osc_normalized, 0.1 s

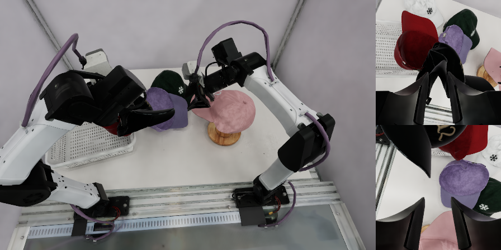R 268 -40 295, -5 87 -48, 97 16 20, 44. L 215 163 377, 85 14 -51, 26 -95 16, 30. Camera -190 -9 841, 55 -3 -84, -7 -100 0

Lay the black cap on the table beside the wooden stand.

[0.000, 0.000, 0.000, 0.000, 0.000, 0.000, -0.04, 0.000, 0.000, 0.000, 0.000, 0.000, 0.000, 1.00]
